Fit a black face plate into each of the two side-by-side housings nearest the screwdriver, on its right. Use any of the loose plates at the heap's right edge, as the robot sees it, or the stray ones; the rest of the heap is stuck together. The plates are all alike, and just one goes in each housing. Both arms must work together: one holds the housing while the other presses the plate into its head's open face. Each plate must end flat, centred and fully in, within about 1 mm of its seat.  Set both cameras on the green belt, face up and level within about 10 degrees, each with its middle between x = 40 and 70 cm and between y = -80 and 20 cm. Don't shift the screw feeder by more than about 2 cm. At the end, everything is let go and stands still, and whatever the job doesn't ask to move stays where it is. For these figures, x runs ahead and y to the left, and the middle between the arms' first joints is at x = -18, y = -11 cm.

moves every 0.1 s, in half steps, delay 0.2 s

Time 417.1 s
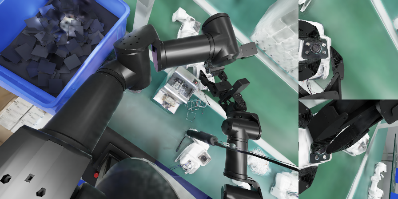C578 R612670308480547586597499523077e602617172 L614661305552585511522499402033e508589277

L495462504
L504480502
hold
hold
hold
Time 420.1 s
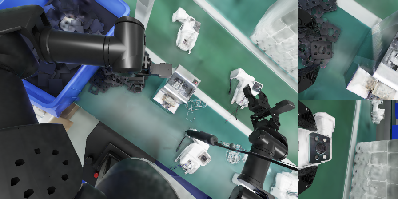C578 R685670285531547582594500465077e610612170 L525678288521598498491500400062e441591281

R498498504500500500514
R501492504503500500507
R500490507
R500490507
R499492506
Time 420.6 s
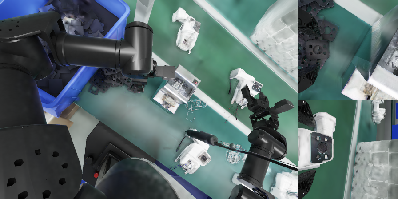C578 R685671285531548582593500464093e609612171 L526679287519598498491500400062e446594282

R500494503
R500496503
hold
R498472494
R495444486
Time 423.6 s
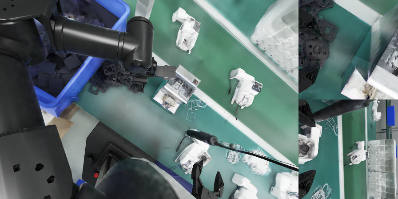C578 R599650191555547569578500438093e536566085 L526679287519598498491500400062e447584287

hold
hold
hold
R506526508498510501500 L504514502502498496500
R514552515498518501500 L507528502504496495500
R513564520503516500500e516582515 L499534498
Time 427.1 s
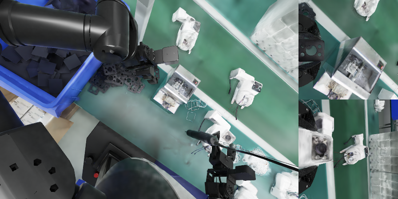C578 R629658226554550568578501438077e567607102 L543652295558581506508501400048e433575284

R524488635503462498490 L600454567502480486500
R513494633502456499490 L604460569502480489500
R501494634503456498490 L610474557501484494500e606550521
R496498631502460496490e575514604 L614484545500490497500e618546517
R483502630502462499490e556514611 L616502521497498500500
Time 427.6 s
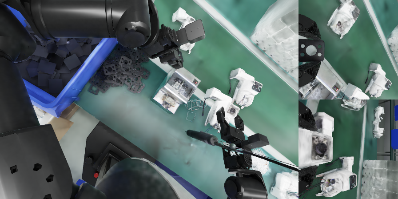C578 R633657259527548583595501469077e590617125 L567642312563575518526502404048e448580288

R476502631502466499490 L609518505498504504500
R466504628502470499490 L598534487498510507500
R458504627502470499490 L589540476497514510500
R457506622502472499490 L569538478499512508500
R460506620502472499490 L557528482499508506500e569504486
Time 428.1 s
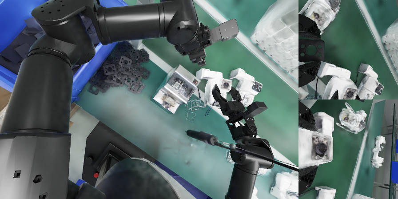C578 R624661291500548587600501500077e601618151 L593647312561578514522500402048e475586290

R464510599502478499490 L527516492e537506490
R474514579502484499490e490486590 L511504494
R484522545500492500490
R493524520
R499520506
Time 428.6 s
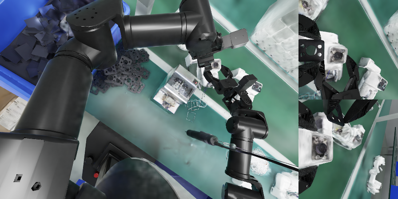C578 R615665313484548586598500518077e602616174 L600650310560579511518500402048e485586289

R502514503
R504510505
R502510503
R502504503
Re508494501
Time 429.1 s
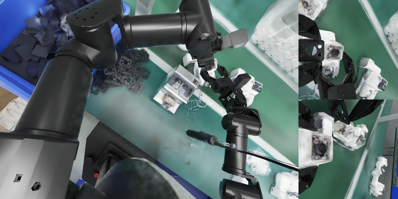C578 R615670313485548587598500518077e601616177 L600650310560579511518500402048e486586289

Re509494498
R502502499
R503502498
R503502498
hold
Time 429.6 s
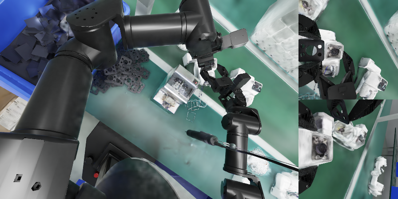C578 R615670314484547587598500518077e601615177 L600651310560579511518500402048e488586288

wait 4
L520506503500500503500
L541510504499500506500
L558510504498500507500
L563512508498500507500
L557516510499500506500
L550518507499500506500
L535524506
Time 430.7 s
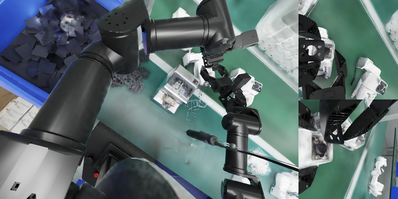C578 R615670314484547587598500518077e602615177 L613654311556583509518499402048e502582284

L526524505
L511518504
L502504503
L501498504
L501498504
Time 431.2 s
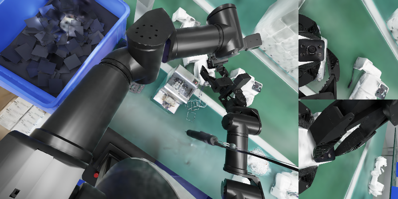C578 R615670314484547587598500518077e602615177 L618659312554584509518499402048e512580279

hold
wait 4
L502504499
L503508498
L503508498
L500510497
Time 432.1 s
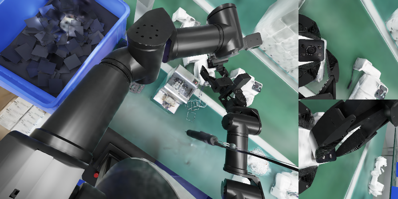C578 R615670314484547587598500518077e602615177 L619659313554583510518500402049e513580279

L499510498
L499512498
L499512498
L497514500
L496514498
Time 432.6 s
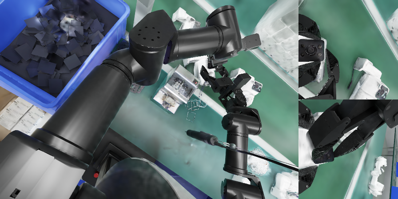C578 R615670314484547587598500518077e602615177 L619661313554583509518499402049e513580278

L499512498
L497514500
L496516498
L500500500
hold
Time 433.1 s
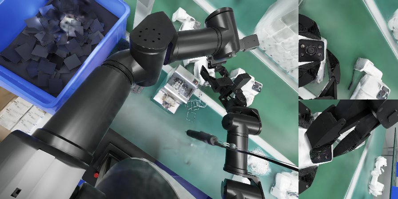C578 R615670314484547587598500517077e602615177 L619662313555583509518499402049e513580278

hold
hold
L500500500500500500514
L500498500500500500509
L494488499500500500507
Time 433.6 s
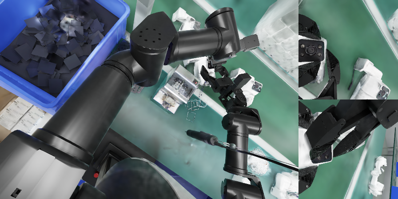C578 R615670314484547587598500517077e602615177 L619662313554583509518499402050e513580278

L492476499
L487478500499500498475
L483486498499500498475
L486500498499500498481
L494506499499500498493
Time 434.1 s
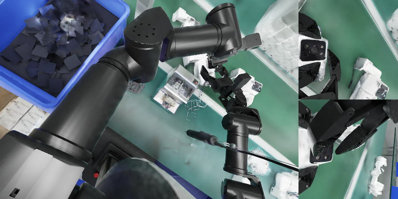C578 R615670314484547587598500517077e602615177 L617658312554583509518500402039e511580280

L500512500
L500518500
L497520500
L498516497
L495514496
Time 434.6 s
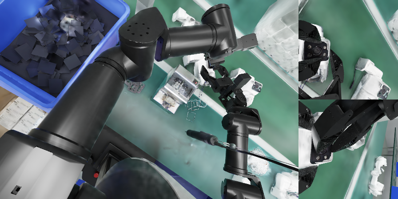C578 R615670314484547587598500517077e602615177 L616661312555583509518499402033e509582281

L498510497
L495484496
L489456496
L496460501
L504480505
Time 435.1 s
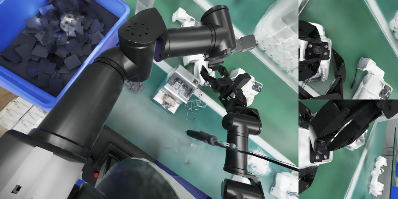C578 R615670314484547587598500517077e602615177 L614659311554584509518499402033e508582281

hold
hold
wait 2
R497502500500500500517 L493478500
R497502500500500500517 L487456500
R498502501500500500515 L473432498502500496507
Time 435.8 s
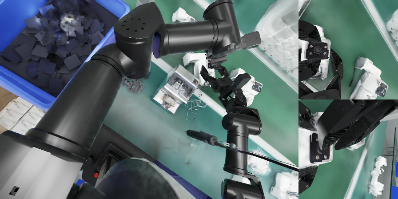C578 R615670314484547587598500517077e602615177 L614656311554584509518499402033e504581284

R494494505501498502507 L461422494503500490507
R493468500 L445430494504500485539
R497444492 L437442492506500481536
R512420476503502500500 L443458490504500485540
R521410464503504500500 L457468492503500488529
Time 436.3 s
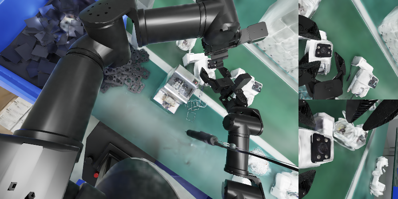C578 R615666312484549586598501518093e603615174 L603639310562578512518500402064e491582289

R534418452504508499500 L479480496502500493518
R544432445504510499500 L492494499499500498509
R537454450500508500500
R528462461502506499500
R511478482
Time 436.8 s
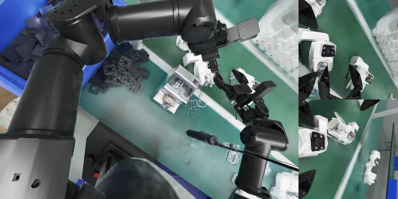C578 R624649300491548587599500511093e609614162 L598635309566574512518500402093e479585290

R502494493
hold
hold
hold
hold
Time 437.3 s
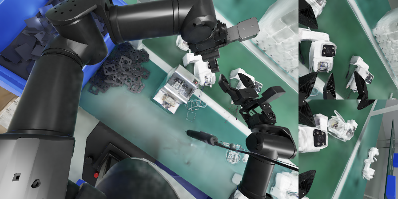C578 R626647297492547588600499509093e610614158 L598635309566574512518500402093e479585290

hold
hold
hold
hold
hold
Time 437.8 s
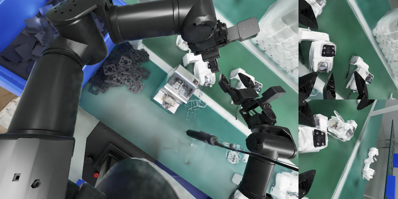C578 R626646298492547588600500509093e610614158 L598635309566574512518500402093e479585290

hold
hold
hold
hold
hold
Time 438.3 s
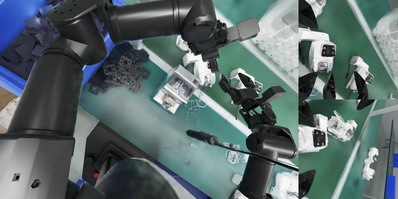C578 R626646298492547588600500509093e610614158 L598635309566574512518500402093e479585290

done
